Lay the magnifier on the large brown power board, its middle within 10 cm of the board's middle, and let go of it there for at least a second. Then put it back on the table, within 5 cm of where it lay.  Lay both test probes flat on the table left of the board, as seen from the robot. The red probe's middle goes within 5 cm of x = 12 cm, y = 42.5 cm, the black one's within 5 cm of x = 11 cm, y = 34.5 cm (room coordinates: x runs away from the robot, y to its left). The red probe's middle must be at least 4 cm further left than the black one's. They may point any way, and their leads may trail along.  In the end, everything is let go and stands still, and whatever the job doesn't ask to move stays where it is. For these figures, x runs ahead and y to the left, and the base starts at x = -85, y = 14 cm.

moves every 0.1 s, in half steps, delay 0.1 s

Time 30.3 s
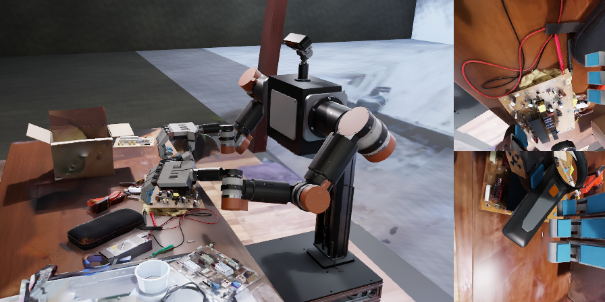C520 R443684718488599498598512481023e501684808 L456678635521587546407532481124e565667594 E500540

R535516432503476499500e496490483
R514506475500492500500e500496496
R503500497
hold
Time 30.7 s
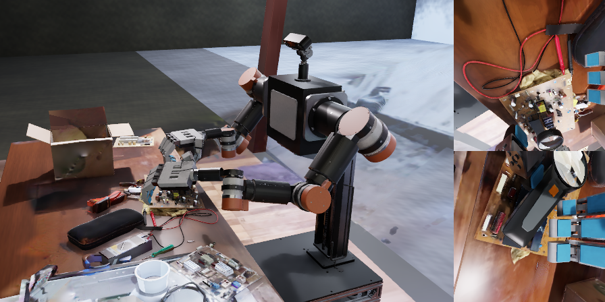C520 R449687705488599497599512496023e500682805 L456678635520587546407532481124e566667593 E500540

hold
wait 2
R498510499
R498520499
R500522500
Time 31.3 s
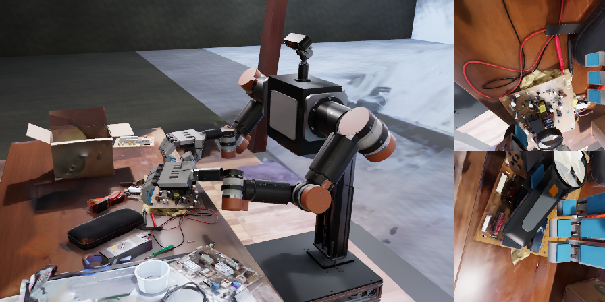C520 R449688705488599497599512496023e500682805 L456678635520587546407532481124e566667593 E500540

R500518500
R499516502e488494508
R499514502e486492509
R497512501
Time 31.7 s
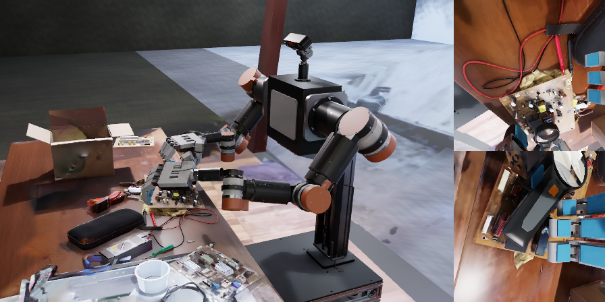C520 R449692705489599497599511496023e500682806 L456678635520587546407532481124e566667593 E500540

R498508499
R500508500
R500508500
R500510500
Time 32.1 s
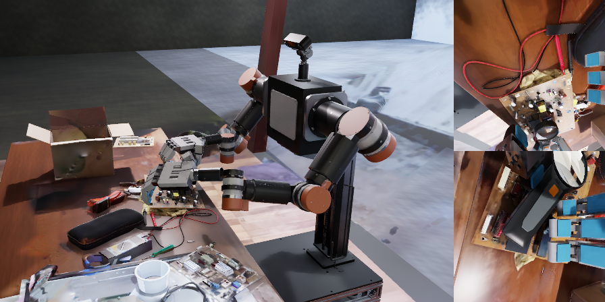C520 R449694705488599497599512496023e499682807 L456678635520587546407532481124e566667593 E500540

R500508500
R500506500e490494504
R500506500e490494504
R499504502
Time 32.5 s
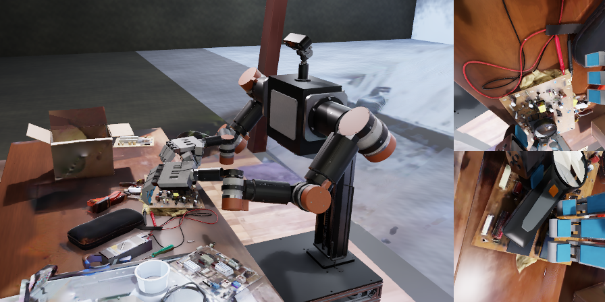C520 R449696705488599497599511496023e499682807 L456678635520587546407532481124e566667593 E500540

R499506502
R500506500
R500502500500500500540
R500502500502498501540
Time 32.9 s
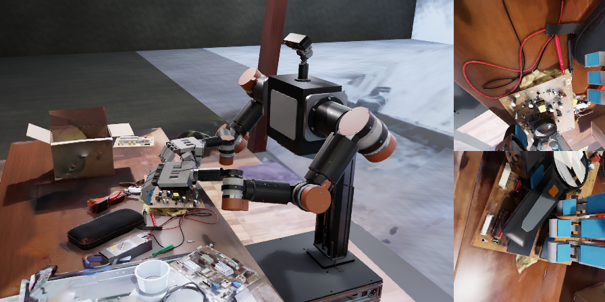C520 R449696705488599497599512496032e498681807 L456678635520587546407532481124e566667594 E500540

R500500500502500501540
R500500500500500500529
R500500500498500499514
hold
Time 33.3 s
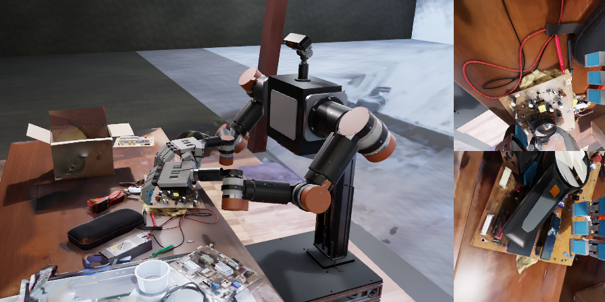C520 R449697705488599497599512497082e498681808 L456678635520587546407532481124e566667594 E500540

hold
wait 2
R500494500500500500509
R500490500500500500509
R501486498500500500512
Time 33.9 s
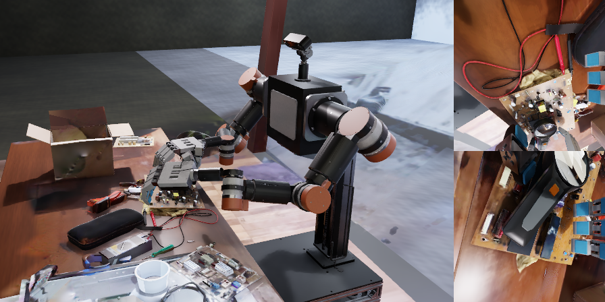C520 R449696705488599497599512497088e498681808 L456678635520587546407532481124e566667594 E500540

R500486500500500500509
R500492500
Re490492503
Re490494503
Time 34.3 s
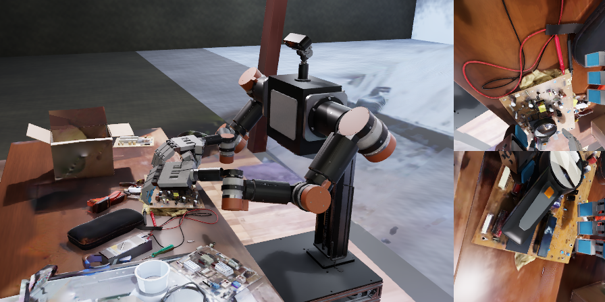C520 R449694705488599497599512497097e498681807 L456678635520587546407532481124e566667594 E500540

hold
hold
hold
hold
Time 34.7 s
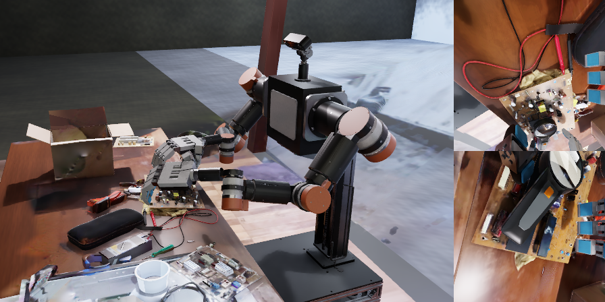C520 R449694705488599497599512497097e497680807 L456678635520587546407532481124e566667594 E500540

hold
hold
hold
hold
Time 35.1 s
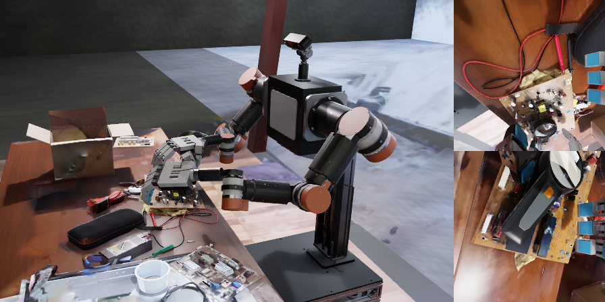C520 R449694705488599497599512497097e497680807 L456678635520587546407532481124e566667594 E500540

hold
hold
hold
hold
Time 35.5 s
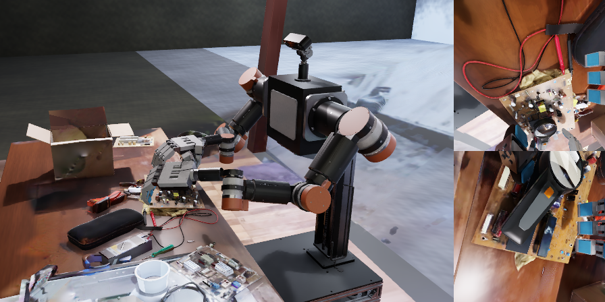C520 R449694705488599497599512497097e497680807 L456678635520587546407532481124e566667594 E500540

R500504500500500500491
R500510500500500500491
R500512500500500500488
R500512500500500500491
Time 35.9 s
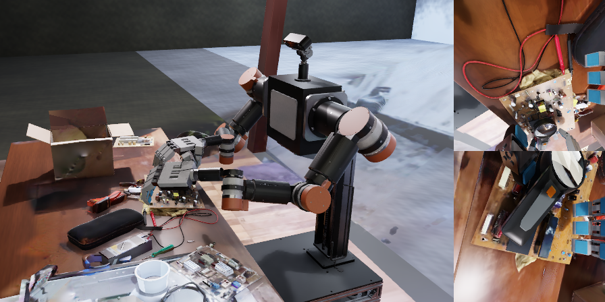C520 R449695705488599497599512497084e497680807 L456678635520587546407532481124e566667594 E500540

R502506501500500500460
R501502503502500501460
R500500500500500500491
R500500500500500500486
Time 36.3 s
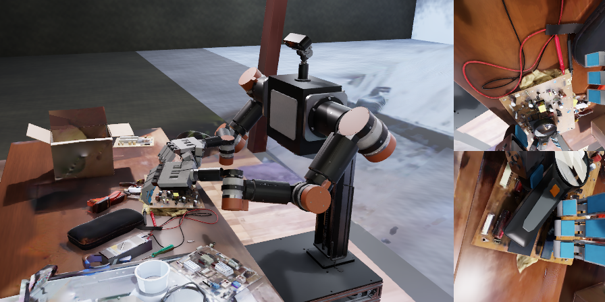C520 R449697705488599497599512497030e497681808 L456678635520587546407532481124e566667594 E500540

hold
hold
hold
hold
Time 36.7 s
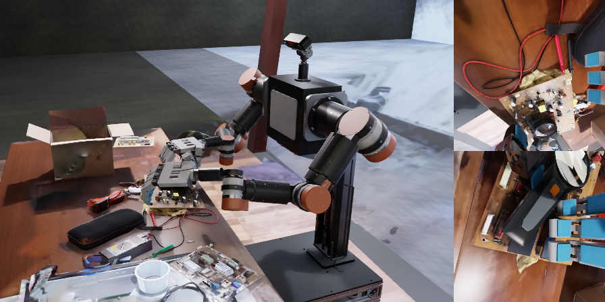C520 R449697705488599497599512497024e497681808 L456678635520587546407532481124e566667594 E500540

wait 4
R500492500
R500484500
R501476498
R501472498
R501470498
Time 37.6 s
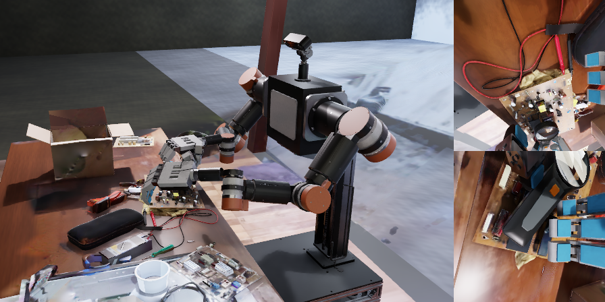C520 R449693705488599498599512497023e497680807 L456678635520587546407532481124e566667594 E500540

R501474498e484486498
R499474497e484486498
R498472499
R500470500
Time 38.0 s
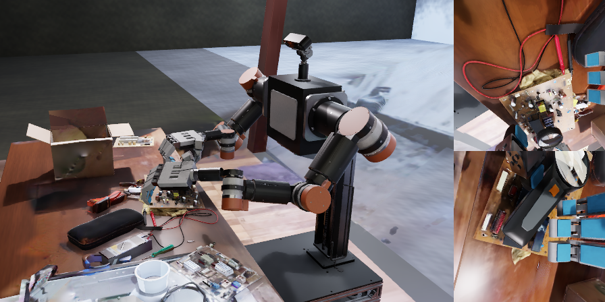C520 R449688705488599498599512497023e494678806 L456678635520587546407532481124e566667594 E500540

R501470498
R501472498
R501484498
R501494498
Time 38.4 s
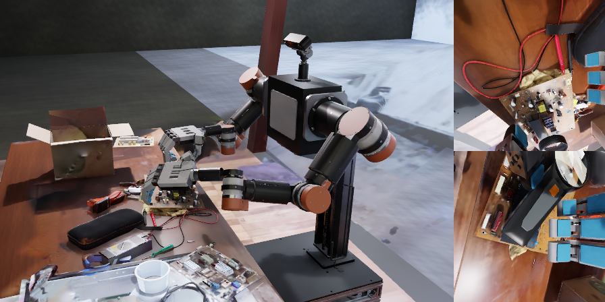C520 R449683705488599498599512497023e493676805 L456678635520587546407532481124e566667594 E500540

hold
hold
R494498510498504499500e500502504
R480498539498514499500e501506513
R463498576499526497500e506512524
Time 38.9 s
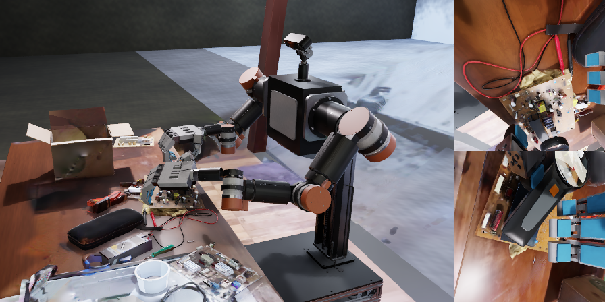C520 R448682707488599497599512493023e493677806 L456678635520587546407532481124e566667594 E500540

R454500611497536497500e508518533
R453504641498546495500e512522541
R457508662498552493500e513522544
R471512671497552492500e515522549
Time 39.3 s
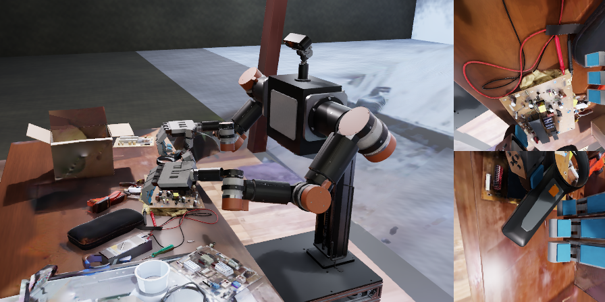C520 R438682734491600500593509464023e495681813 L456678635520587546407532481124e566667593 E500540

R484516675497552490500e517520550
R498516663497548490500e515516543
R507514639499542491500e515514538
R512512604498532493500e511510526
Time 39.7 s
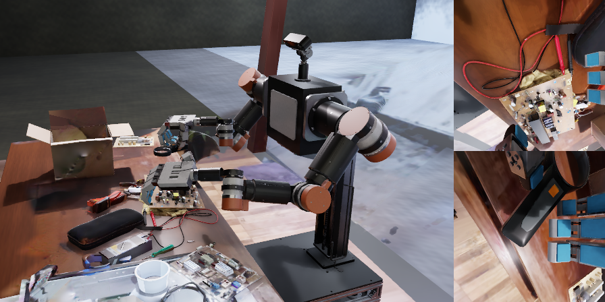C520 R435686770497600500573502432023e498684822 L456678635520587546407532481124e566667593 E500540

R509506559500518496500e508506518
R502502522501506498500e502502507
hold
hold
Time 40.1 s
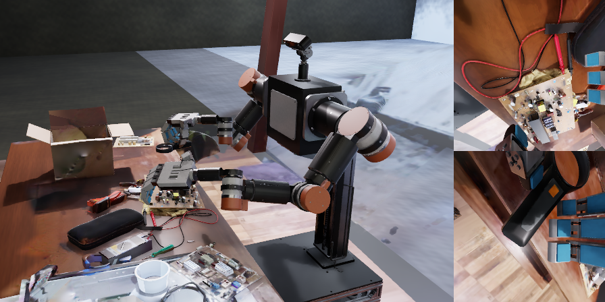C520 R437687782500600500564500423023e500686826 L456678635521587546407532481124e565667594 E500540

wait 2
R500512500
R500524500
R502528501
R502528501
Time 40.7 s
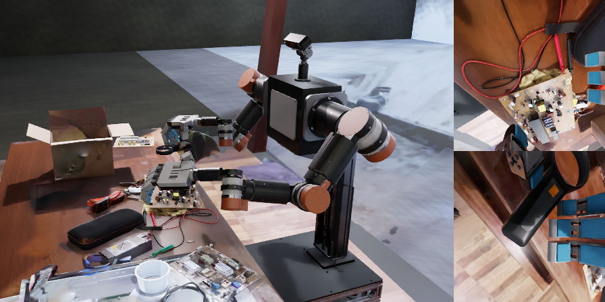C520 R437690781500600500564500423023e501686827 L456678635521587546407532481124e565667594 E500540

R499528502
R499528502
R500522500e519510505
R500522500e519510505
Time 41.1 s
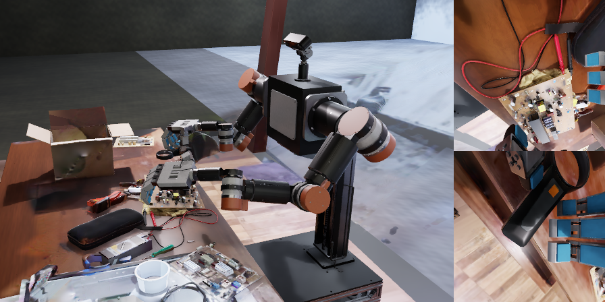C520 R437696781500600500564500423023e504688829 L456678635521587546407532481124e565667594 E500540

R502528501
R501528503
R499528502
R500518500
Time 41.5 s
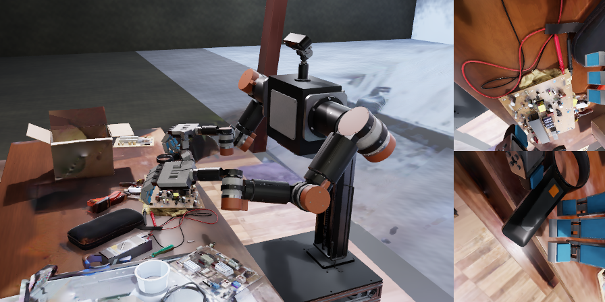C520 R437702781500600500564500423023e507690830 L456678635521587546407532481124e565667594 E500540

R500510500
R500510500
R499512502
R499512502
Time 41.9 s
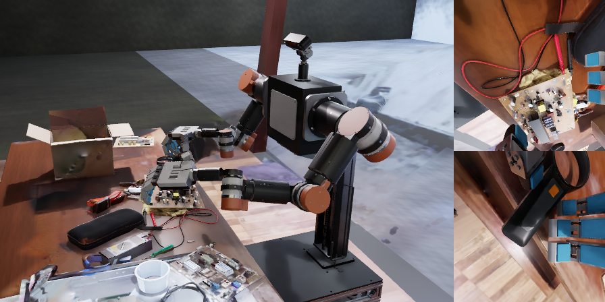C520 R437704781500600500564500423023e508690831 L456678635521587546407532481124e565667594 E500540

R500506500500500500540
R500500500500500500540
R500500500500500500536
R500500500500500500521
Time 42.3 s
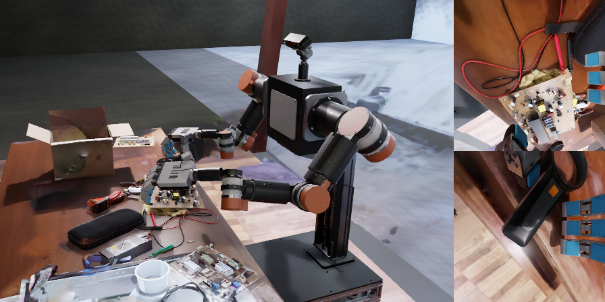C520 R437706782500600500564500423062e508690832 L456678635521587546407532481124e565667594 E500540

R500500500500500500509
hold
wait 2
R500486500500500500508
R500474500500500500508
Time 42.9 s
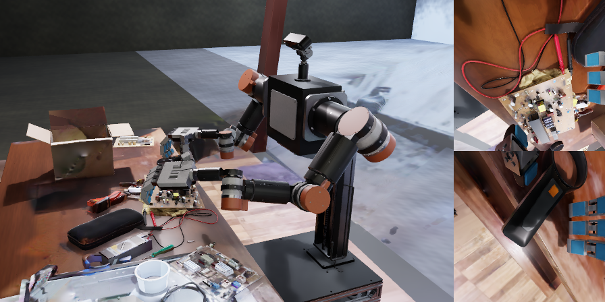C520 R437705782500600500564500423077e508690831 L456678635521587546407532481124e565667594 E500540

R500482500
R500484500
R500476500
R499472497
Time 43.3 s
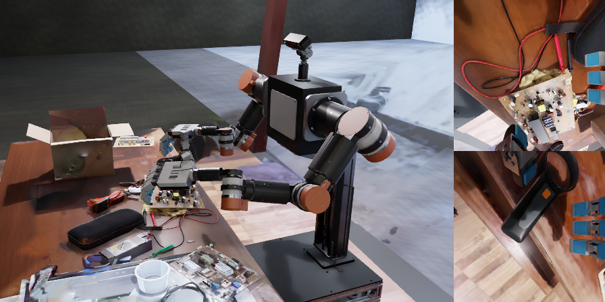C520 R437701782500600500564500423081e507689830 L456678635521587546407532481124e565667594 E500540

R499472497
R500470500
R500476500
R501476498
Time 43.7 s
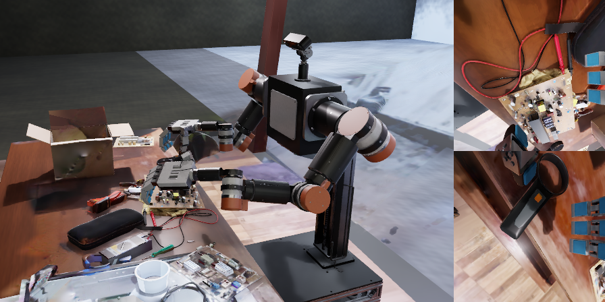C520 R437695782500600500564500423081e505688828 L456678635521587546407532481124e565667594 E500540

R500472500
R498472499
R498472499e500500485
R501470498e502500484
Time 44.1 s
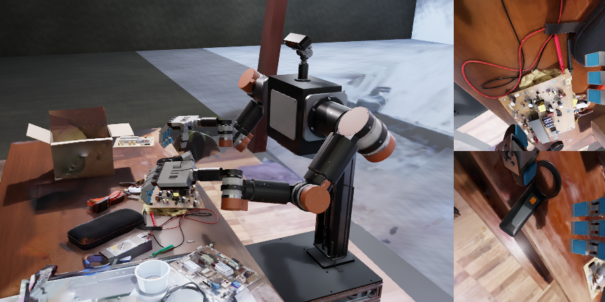C520 R437689782500600501564500423082e503687826 L456678635521587546407532481124e565667594 E500540

R501472498
R498476499
R500488500
hold
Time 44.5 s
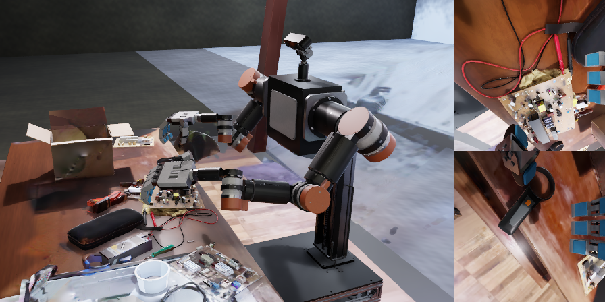C520 R437684782500600500564500423082e502687823 L456678635521587546407532481124e565667594 E500540

hold
hold
L500510504
L502518507498502499500
L502520507
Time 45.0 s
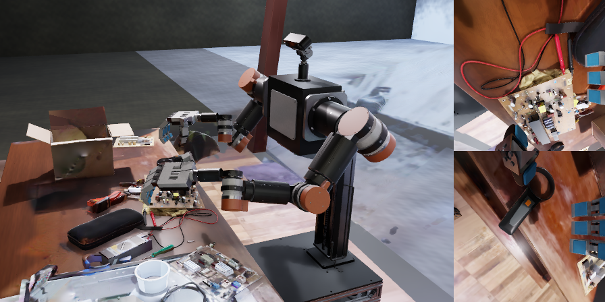C520 R437684782500600500564500423082e502687823 L456680636521587545407532481124e566668594 E500540

L502516507
L502514505
L502514505501502498500
L500512504
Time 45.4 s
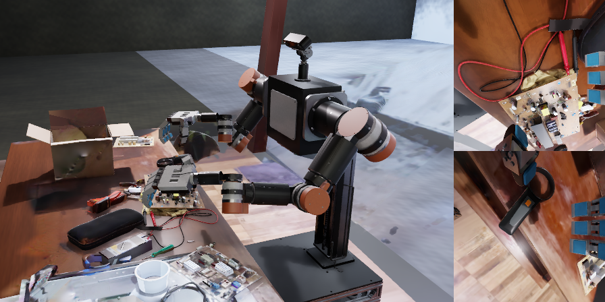C520 R437684782500600500564500423082e502687823 L456683637522587545407532482124e566669596 E500540

L500508504
L500508504
L501510503
L501508503
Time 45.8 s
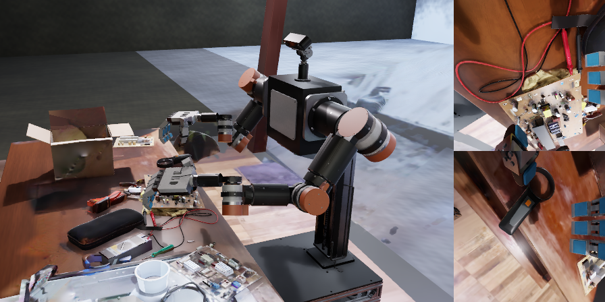C520 R437684782500600500564500423082e502687823 L456685638522587545407533483124e566670597 E500540

L501508503
L499506502500502500500
L499506502
L501504503
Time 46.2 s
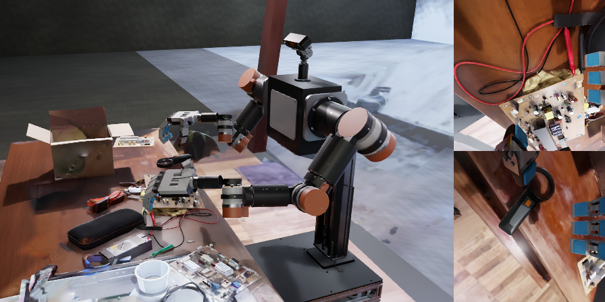C520 R437684782500600500564500423082e502687823 L456687638523587544407533483124e566670598 E500540

L501504503
L499504502
L499504502
L501504503
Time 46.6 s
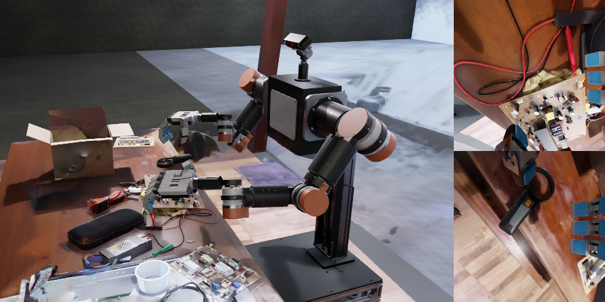C520 R437684782500600500564500423082e502687823 L456688638523587544407533483124e566671598 E500540

L501504503
L499504502
L499504502
L501504503
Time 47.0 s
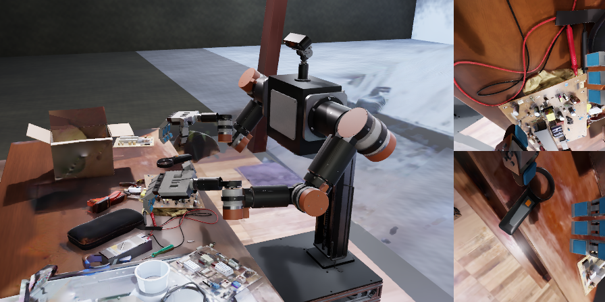C520 R437684782500600500564500423082e502687823 L456689639523587544407533483124e566671599 E500540

L502504501
L500504500
L499504502
hold
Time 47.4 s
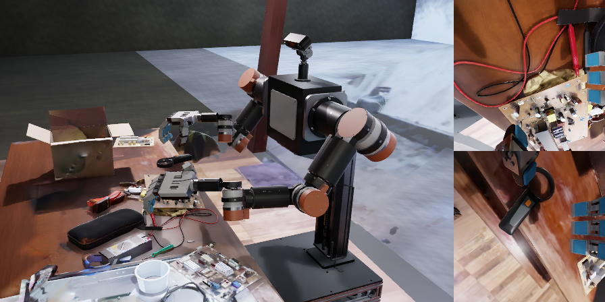C520 R437684782500600500564500423082e502687823 L456690639523587544407533483124e566671599 E500540

hold
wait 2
L501510498502502501500
L500522496
L501516498
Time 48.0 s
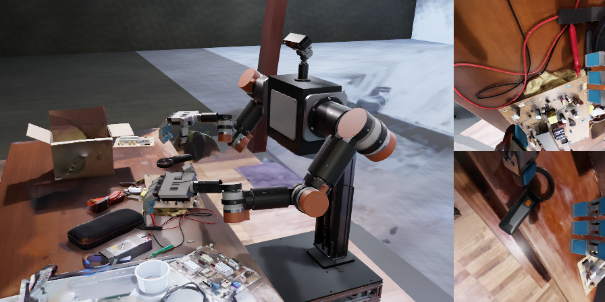C520 R437684782500600500564500423082e502687823 L456692639523587544407532484124e566672600 E500540

L500508500
L500508500
L499510502
L499510502
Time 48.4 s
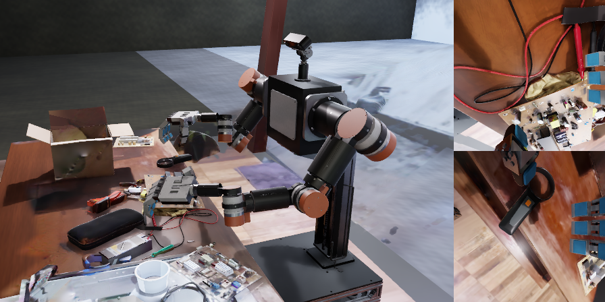C520 R437684782500600500564500423082e502687823 L456694639523586545407533484124e567673601 E500540

L509506499
L517502494
L521502491
L521502489
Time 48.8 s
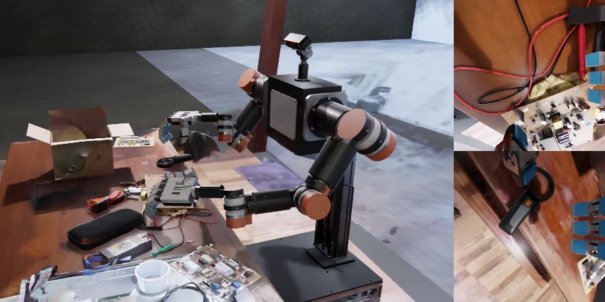C520 R437684782500600500564500423082e502687823 L459695638523586545407533484125e569674600 E500540

L514502492
L511502494
L514500492
L514500492
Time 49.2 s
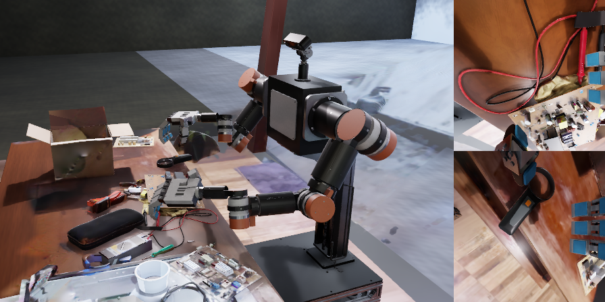C520 R437684782500600500564500423082e502687823 L462695636523586545407533484125e572676598 E500540

L514500492
L514502492
L511502494
L510500495
